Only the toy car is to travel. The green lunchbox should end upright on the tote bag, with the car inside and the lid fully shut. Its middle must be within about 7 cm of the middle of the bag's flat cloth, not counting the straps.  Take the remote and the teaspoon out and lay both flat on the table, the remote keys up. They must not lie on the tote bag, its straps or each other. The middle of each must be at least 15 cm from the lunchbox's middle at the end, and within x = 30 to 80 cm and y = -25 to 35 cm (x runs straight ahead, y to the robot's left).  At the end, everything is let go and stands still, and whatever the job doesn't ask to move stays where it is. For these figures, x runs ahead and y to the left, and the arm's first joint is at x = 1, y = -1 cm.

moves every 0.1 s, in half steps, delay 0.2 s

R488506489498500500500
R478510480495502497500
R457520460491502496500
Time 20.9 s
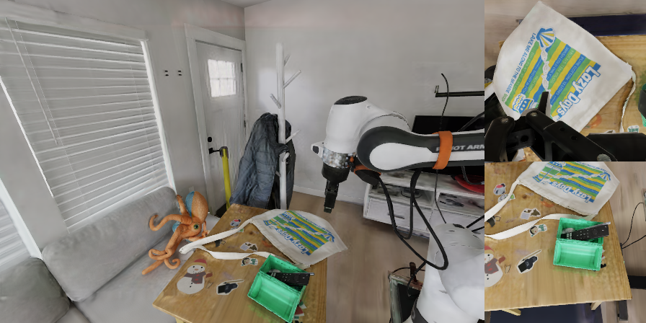C521 R567595394501598520458518411087e669539321

R440526445487504495500
R447518456489504495500
R442516454487506495500
R436514451487506495500
R431516445485508494500
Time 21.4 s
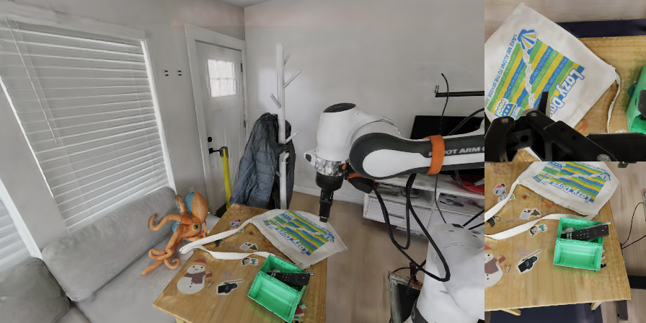C521 R561599388504599515458515410087e665536323

R427518440484508492500
R423520437484508492500
R423520439484508492500
R423520437484506490500
R427518440484506490500
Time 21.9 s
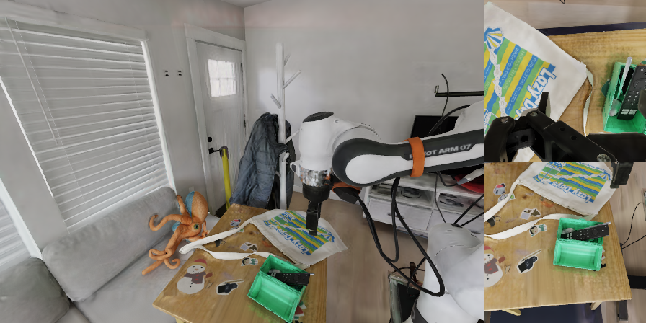C521 R551604378507600507456509411087e656532328

R433516446484506492500
R448508460487506493500
R457504466489506493500
R464500470491506494500
R469500469491506496500
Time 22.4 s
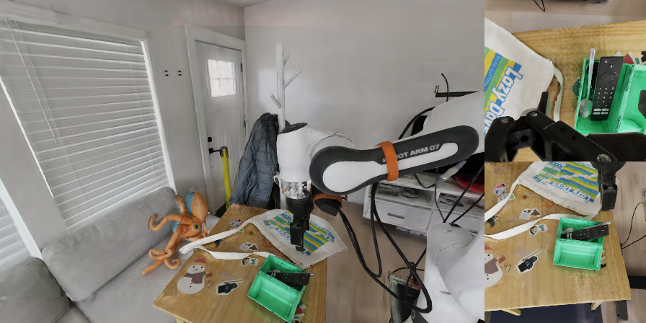C521 R540609369511599499455504411087e646528333

R472498472493506496500
R475496475493504496500
R480494481495504497500
R482494481495504497500
R485494480495504495500
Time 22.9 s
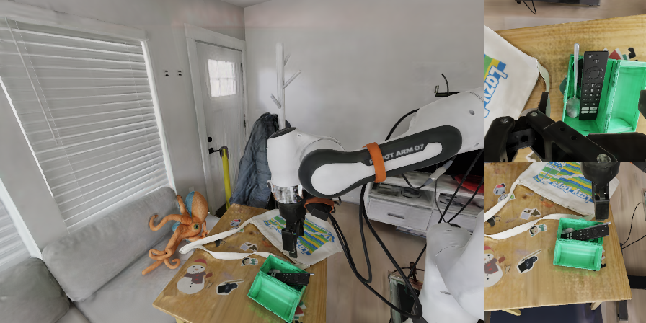C521 R535611365513599495454502411087e640527335

R483496479495504495500
R485494480495504495500
R488492482495504497500
R493490488497504497500
R496490491497504497500
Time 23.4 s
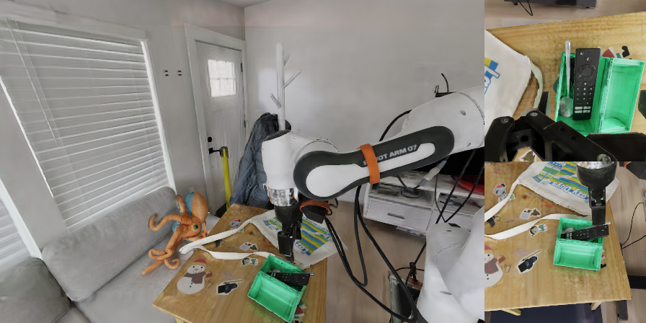C521 R533612363514599494454501411087e638527337

R498488491
R498488491
R498490491
R498494493
R499498498
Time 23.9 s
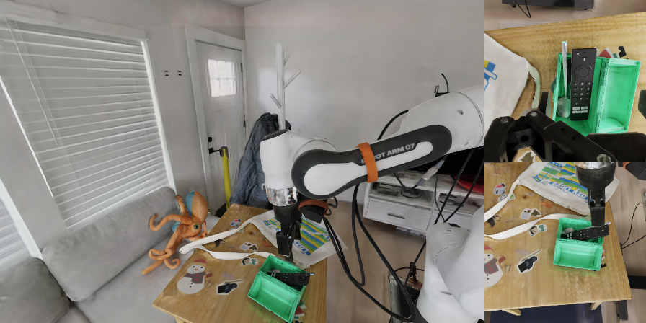C521 R532612362514599493453500412087e637527337

hold
hold
hold
hold
hold
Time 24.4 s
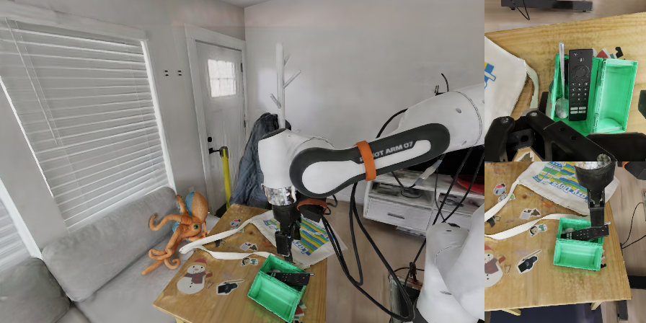C521 R532611361515599492452500412087e636527338

hold
R506514500497500495461
R511528499496500493461
R518554494491500485464
R524576494489500479474
R531592491486500476483
R533600492484500473493
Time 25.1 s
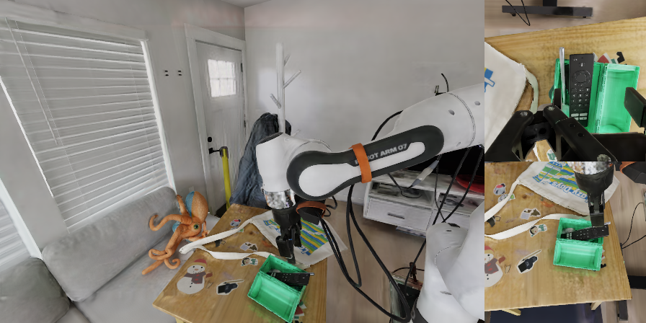C521 R533614361519598490452500412060e634527339

R531590491488500481500
R527576492491498487500
R522556493495498495500
R516544496
R511530499
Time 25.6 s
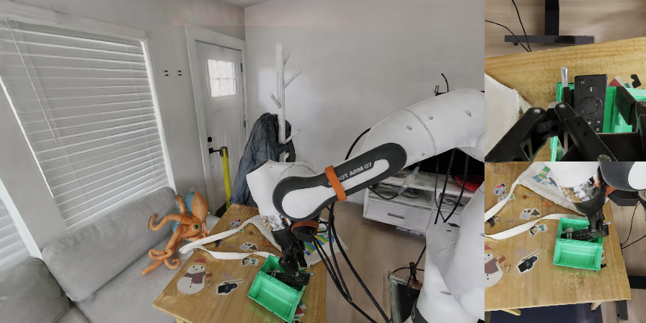C521 R538630359534592482452501413049e625527343

R507520498500498506500
R504514499500498506500
R502510499500498506500
R502510500500498506460
R502510500500498506460
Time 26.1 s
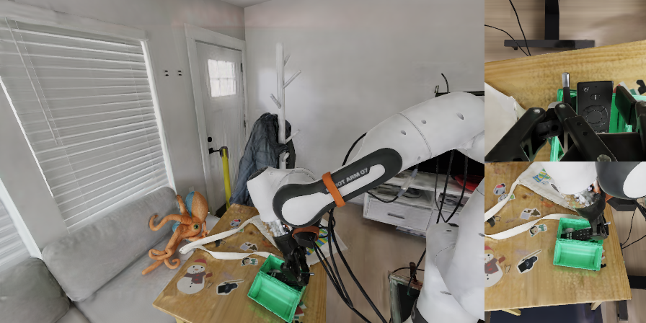C521 R540633358535592482451501413049e624527344

R504508501500496506460
R506504500501496504463
R504502499501498504464
R504502499501498502464
R504502501
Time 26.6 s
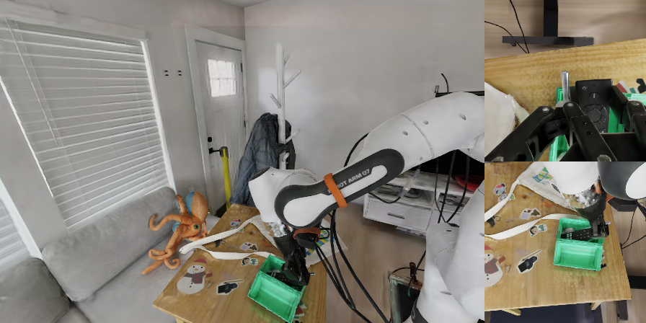C521 R539634358533592482452500412036e624527343

hold
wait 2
R506488500
R509476496
R514450495503500503490
R517426492506500508490
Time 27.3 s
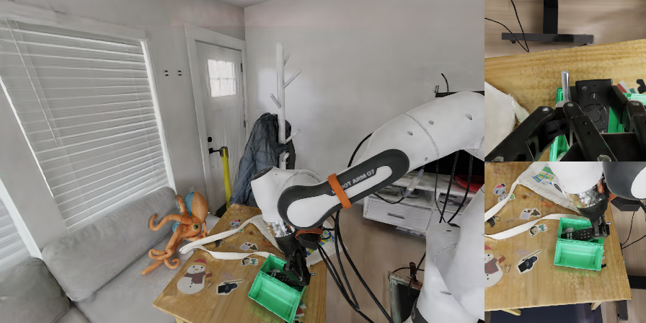C521 R540634358532593483453500412036e626527342

R514408493510500519490
R512400493516500527490
R512414493516502527490
R512430495514502524490
R507456496510502517490
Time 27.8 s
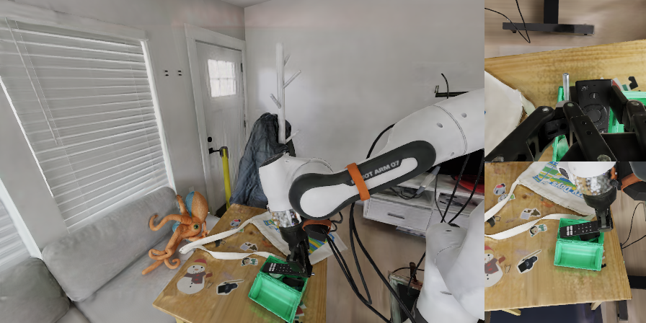C521 R541624358524596487453500412036e635527338

R502476499506502510490
R497486497503504505490
R492490498
R490490498
R490488498
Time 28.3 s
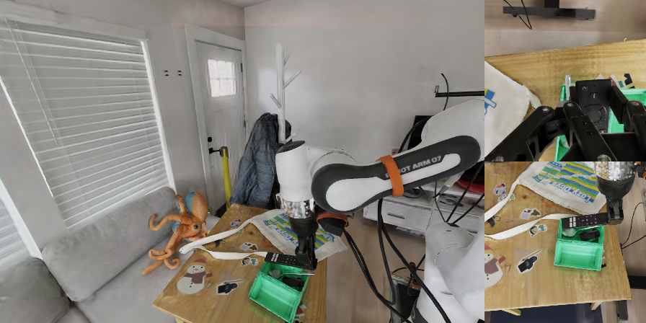C521 R543618358516598492453501412036e645528333

R490488498
R492488498
R494490499
R496492499
R498494500
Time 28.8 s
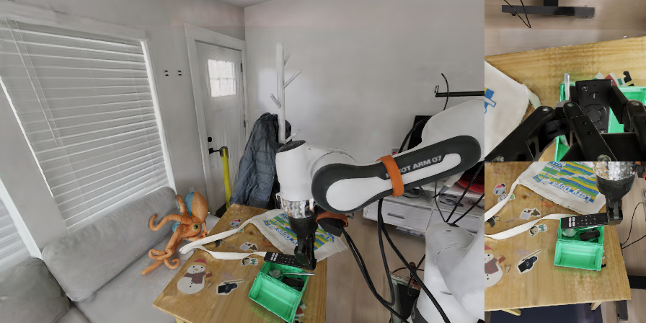C521 R542618358515599492452500412036e645528333

hold
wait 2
R504502499
R504502499
hold
hold
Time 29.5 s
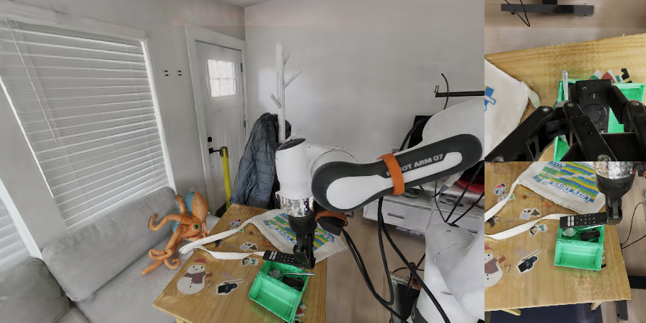C521 R541617357515599492452500412036e645528333

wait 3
R482504508500498502490
R464508513501496504490
R436514525502494507490
R413520534503492511490
R414522536506492510490
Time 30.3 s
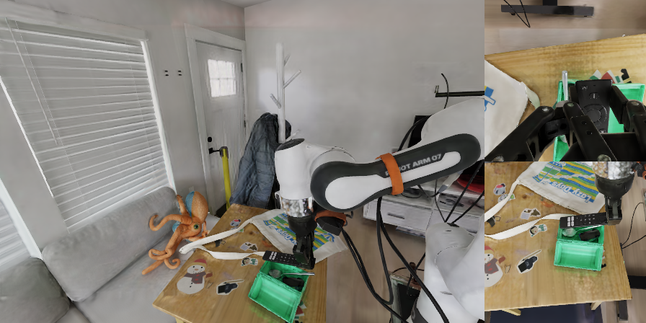C521 R540617357515599492452500412036e644528334

R411524541506490510490
R406524546508488510490
R399522549508486510490
R417518541508488508490
R415520542508488508490
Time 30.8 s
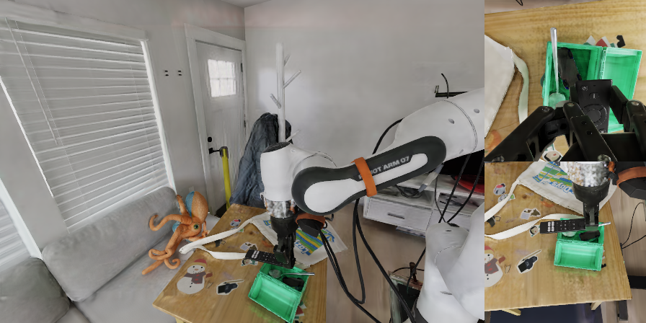C521 R528620361509599493453498412036e636527338

R411520543508488510490
R401522547509486513490
R420518539508488510490
R420528539508488508490
R417538541508488508490
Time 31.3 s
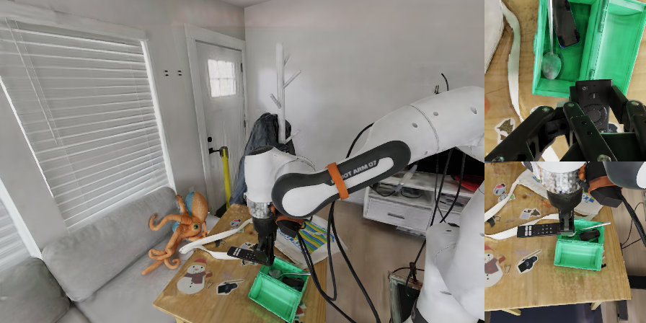C521 R512623367503600497457498410036e624527343

R409546543508486510490
R425540535506488508490
R441558528505490505490
R457568522505490505490
R468574519505490505490
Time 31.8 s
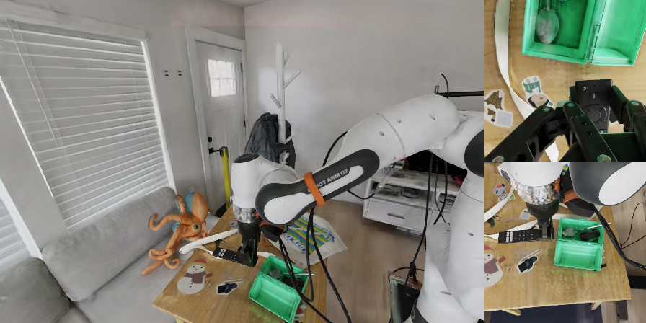C521 R500629371499600499460499408036e613529348

R477562517505492503490
R486558513505492503490
R493550513505492503490
R495544511507494504490
R499540510507494504490
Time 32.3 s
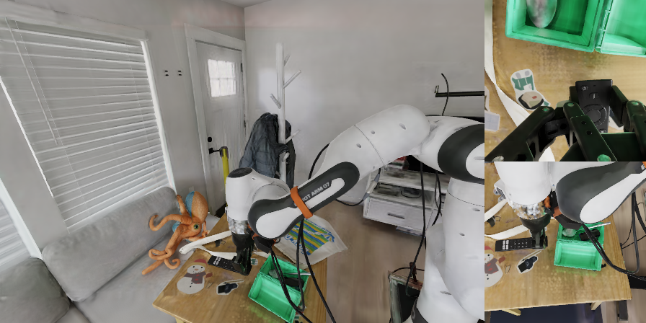C521 R495640373498600499461498408036e606532352

R500534508505494503490
R500526506505494503490
R500524508505496503490
R500524508505496503490
R500526508505496503490
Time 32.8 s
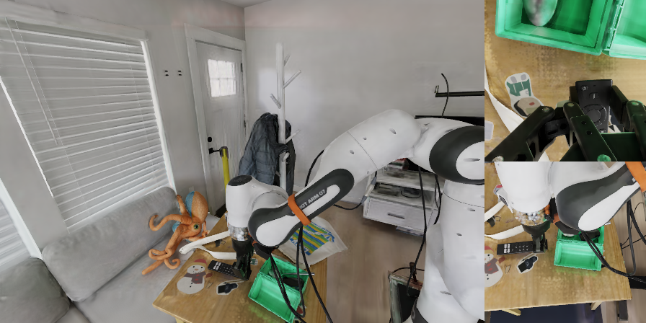C521 R495645373498600499462498407036e604532353

R500528508505496503490
R502524509505496503490
R502518509505496503490
R502512509507496504519
R502508509507496504519
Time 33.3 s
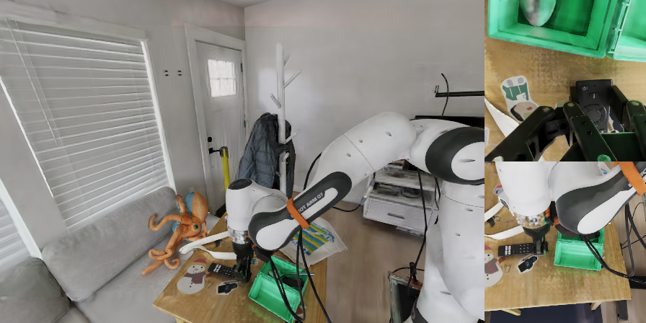C521 R495648373498600499462498407036e603533353

R502508509507496504519
R503508505505496503513
R505506503
R506502501
R504498499
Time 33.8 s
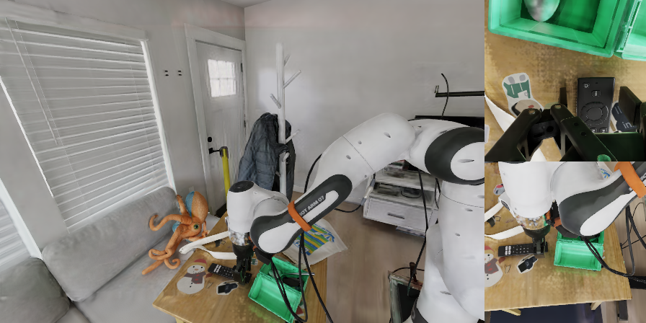C521 R494649374497600501464500407055e603533353

R504494499
R502494499
R502494499
R502496499
hold
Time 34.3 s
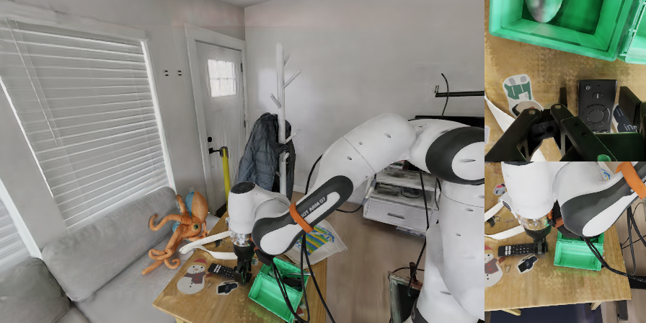C521 R495650374496600502464500407055e603533353

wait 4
R500484500
R500468500
R500436500
R502410499
R522386495495502495500
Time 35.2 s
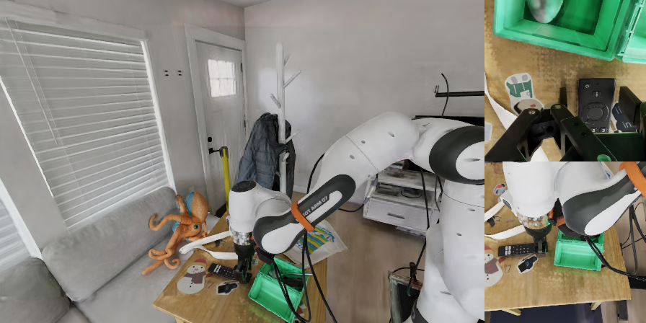C521 R495648374495600502465501407055e605532352

R542374488494504492500
R564394483492504490500
R577416480490504489500
R584440480490504489500
R592458480488504489500
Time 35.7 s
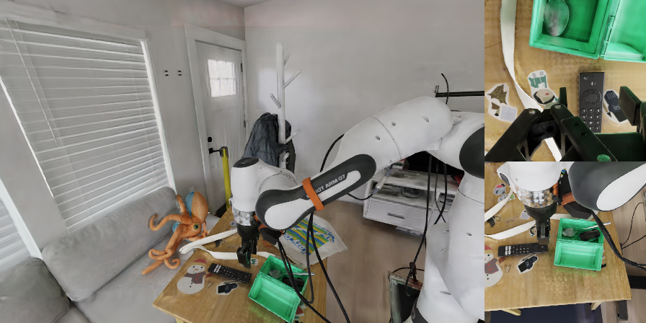C521 R501629374499600503462502408055e614529348

R596464481489502487500
R598466482488502489500
R598462482488502489500
R594462481488502491500
R585466480489502493500
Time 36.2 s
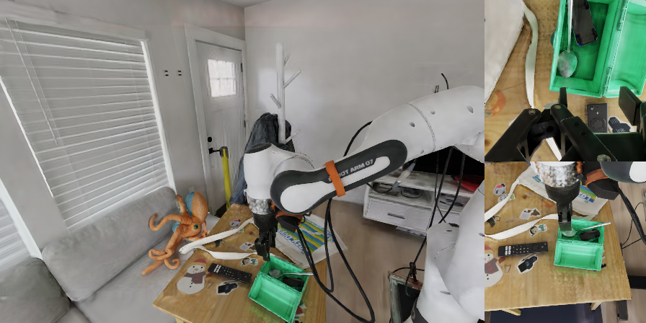C521 R515621371506600500458503409055e624527343

R562474483491500496500
R551478484491498496500
R543482486491498496500
R538484487490498498500
R532484489490498498500
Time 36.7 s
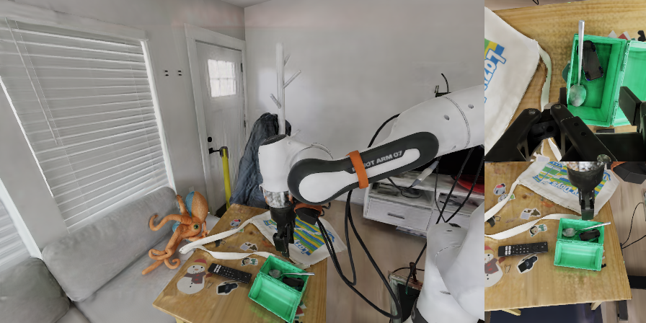C521 R530616369512599498455504411055e635527338

R527486490490498499500
R521488491490498499500
R517488490490498499500
R517488490490496499500
R517486490490496499500
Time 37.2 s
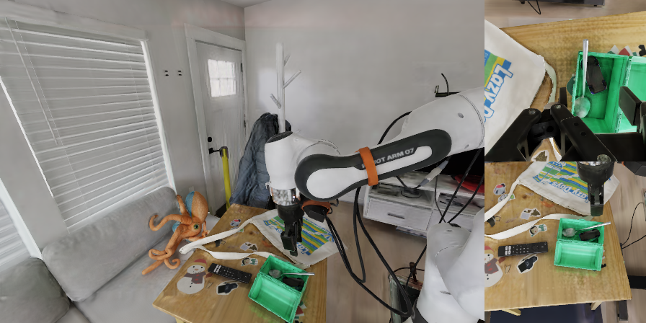C521 R536614368515599497454504411055e639527336

R517486492490496499500
R512488493492496500500
R506490493492496500500
R504494493491496502500
R502494492491496502500
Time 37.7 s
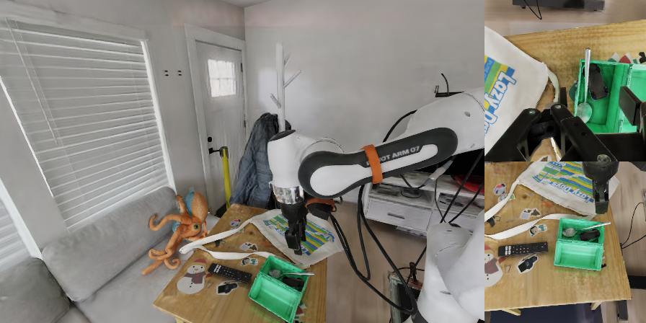C521 R538613368516599496453504412055e641527336

R500494494491496502500
R500494494491496502500
R499494496494498500500
R499494498
R499496498
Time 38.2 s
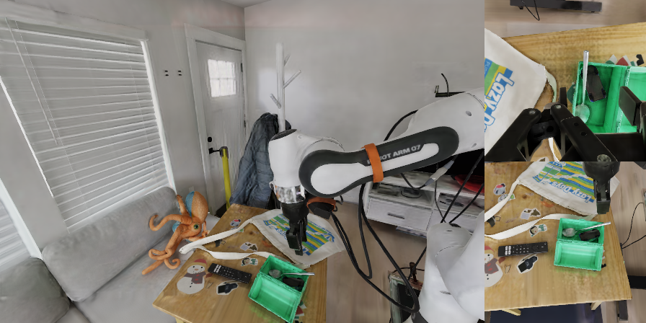C521 R539613367515599494454502411055e641527336

R496496499
R496496499
R496496501
R496498501
hold
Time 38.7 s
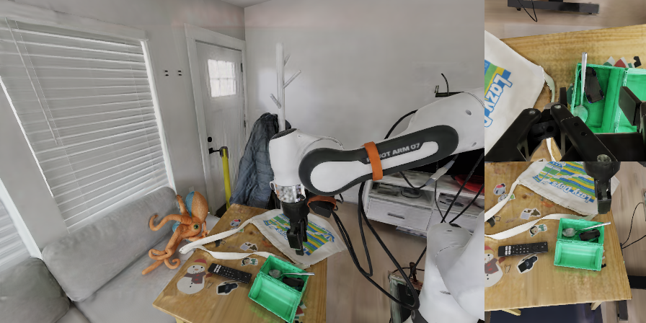C521 R539612367515599492455500411055e641527336

hold
hold
hold
R505516497497500495474
R510530494496498491474
R519554490492498483477
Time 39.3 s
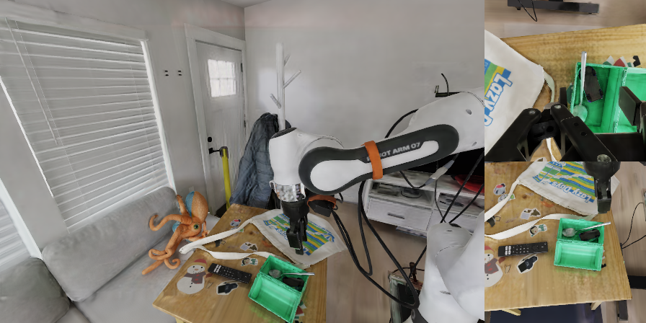C521 R539612367515599492455500411054e641527336

R526574486489496479487
R534590482486496474500
R536598478486496474500
R532588479489496479500
R527576482493498486500
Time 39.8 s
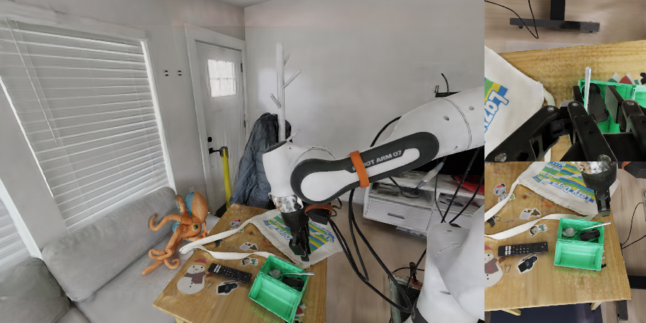C521 R543621365526596487455500410029e636527338

R520558485497498495500
R516548487
R509532490
R506522491
R501516494
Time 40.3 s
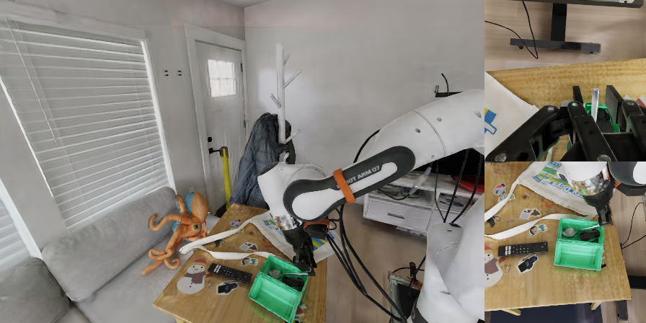C521 R548632363535592483456500410029e630527341

R501512494
R501512494503498505470
R501512494503498505470
R501508494503498505473
R503504497501498502483
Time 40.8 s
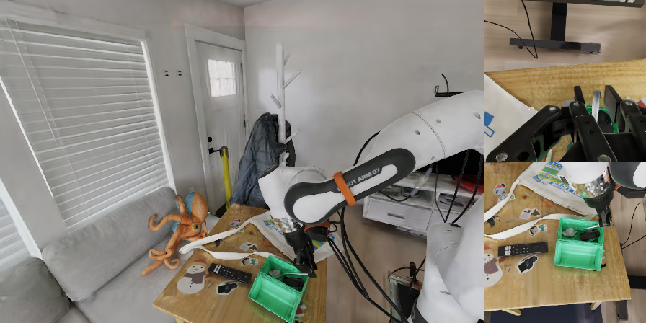C521 R548634363535592483456500410022e630527341

R503500497501500502492
R502500499500500502492
R502500499500500500492
hold
hold
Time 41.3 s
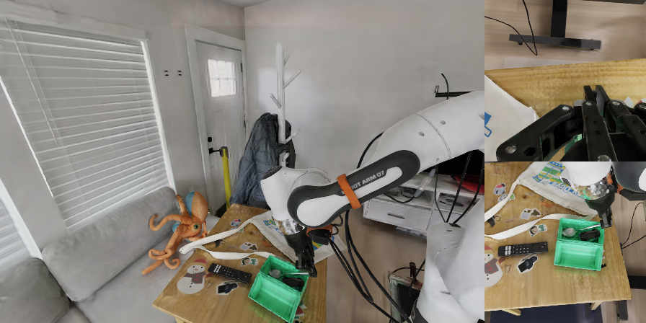C521 R548635362533593484457500410007e631527340

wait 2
R503486497
R506472493
R509448490503500505492
R512424486506500510492
R511410490509502521492
R510406492513502528492
R511420497513502528492
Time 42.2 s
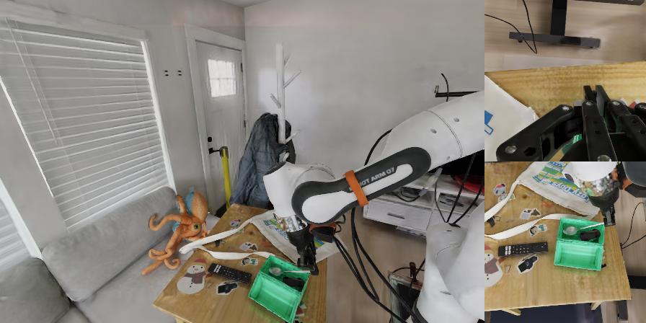C521 R548630361531594486458500409007e636527338

R513440497513502524492
R511466499508502517492
R506486500504502509492
hold
R497502503
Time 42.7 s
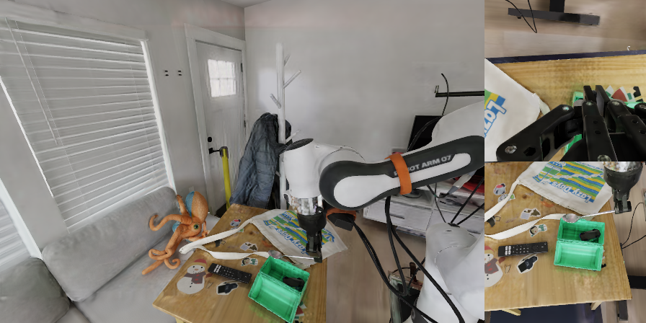C521 R550617360517598492458500409007e650529331

R495500505
R493498504
R495498503
R496498501
hold
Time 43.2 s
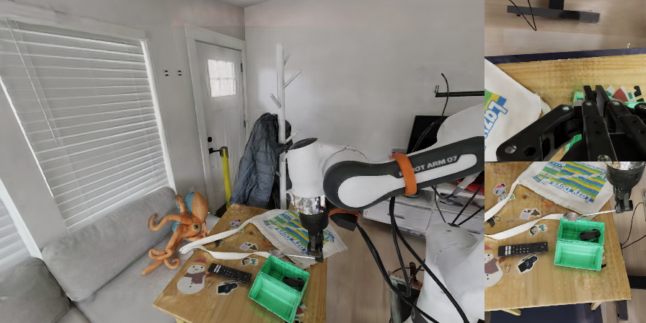C521 R550618360516598492457500410007e652530331

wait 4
R480502499501498502492
R459504498501494502492
R433510495502490507492
R413514494502484507492
R416516497503484505492
R412516498503482505492
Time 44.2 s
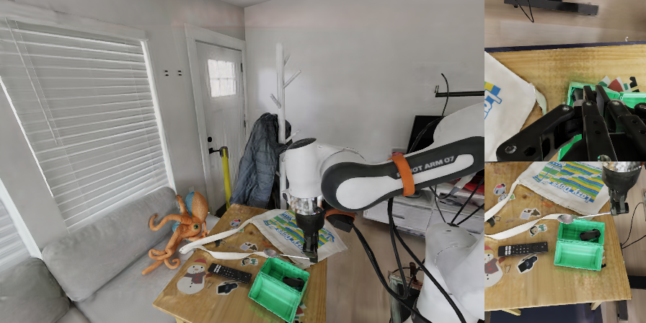C521 R546618360512599493458499409007e651529332

R407518501503480505492
R401516502504478507492
R420514505505482503492
R418514504505482503492
R414514505505480505492
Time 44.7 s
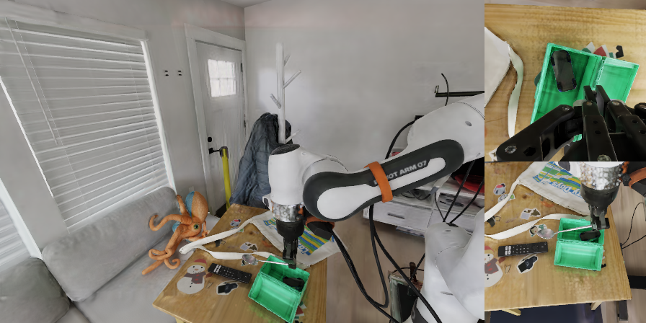C521 R530620358506600495466497406007e640527336

R404516504506478508492
R422514505505482503492
R418516504505480503492
R412516504507480506492
R400516503506478508492
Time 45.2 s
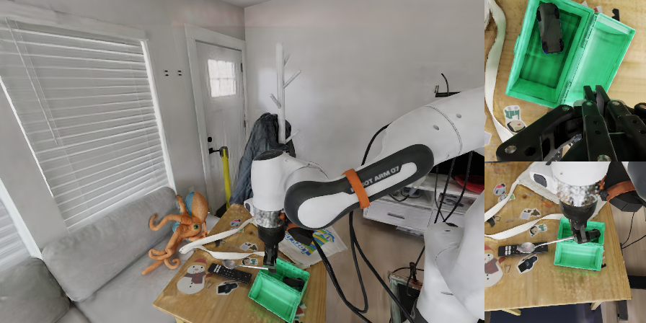C521 R516623358501600497475497403007e629527340

R419514502507482506492
R419524502505482505492
R417534504505480505492
R408540503506478508492
R425534504505482503492
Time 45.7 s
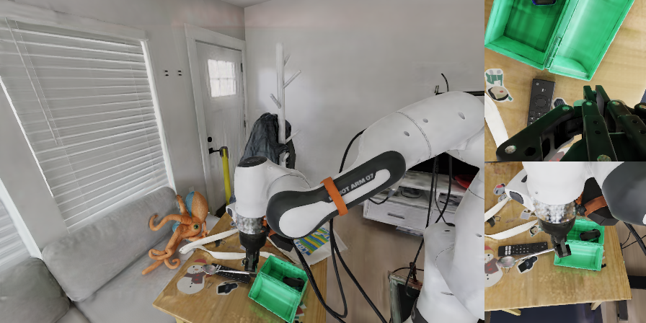C521 R501625357496600498483498401007e619528344

R443554504504486501492
R460566504504488501492
R470572505504490501492
R478560505504492501492
R489554503504492501492
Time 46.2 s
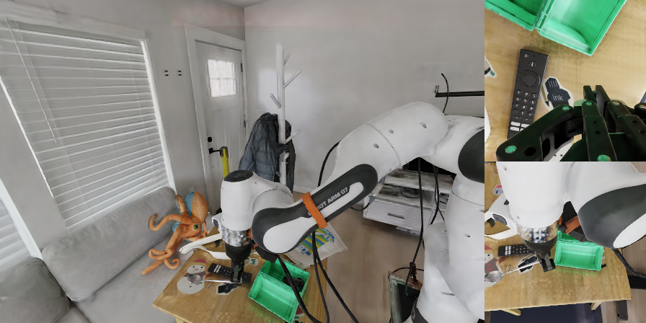C521 R489635357492600499491498400007e608531348

R495546503504494499492
R501540504504494499492
R503536503504496499492
R503532503
R505522503
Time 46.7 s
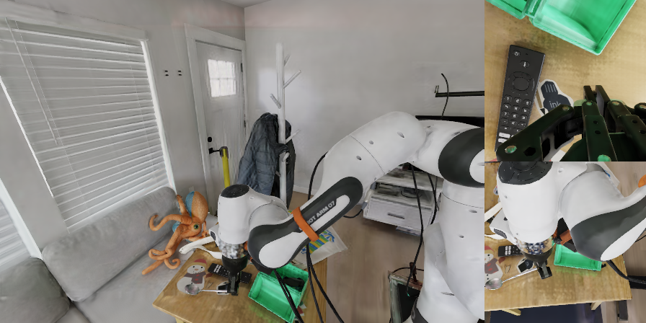C521 R487644357492600499493498400007e602533350

R505520503
R505520505
R505522505
R505526505
R505520505
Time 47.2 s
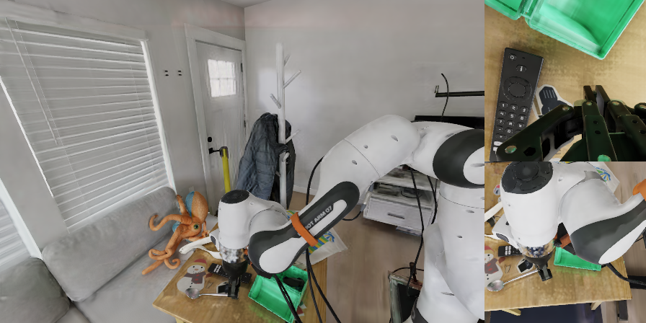C521 R487647357492600499493498400007e601534351

R505514505
R505508505504498501524
R505506505504498501524
R505506505504498499523
R507504504504498499515
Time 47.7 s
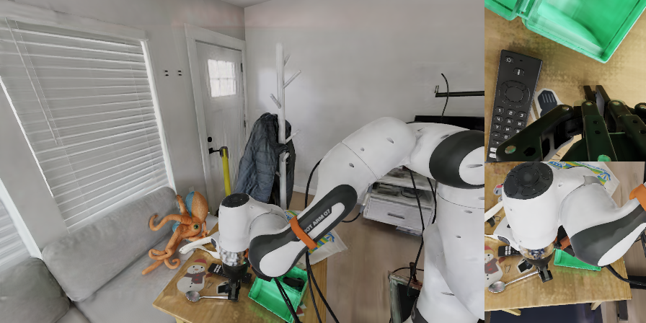C521 R487650357492600499494498400013e600534351

R505502503502500499505
hold
hold
hold
hold
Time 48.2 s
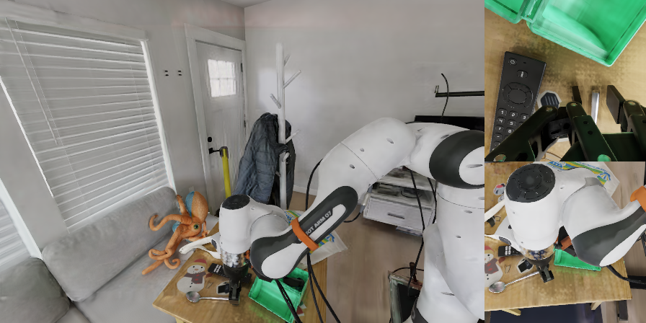C521 R487650357492600500494500400031e600534351

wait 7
R502482500503498497500
R502464500504494493500
R504432501508490484500
R502404500510486478500
R508398494514482470500
R514404487515476465500
R522426477516472461500
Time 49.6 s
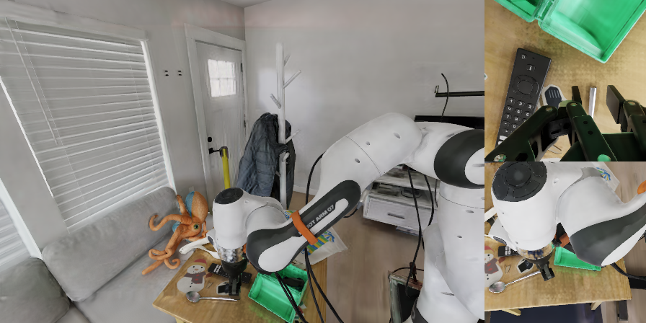C521 R489642358500600505498505400031e600534350

R526446470517470459500
R527468466517470457500
R528482464516468454500
R528492464516468453500
R530494464516468453500
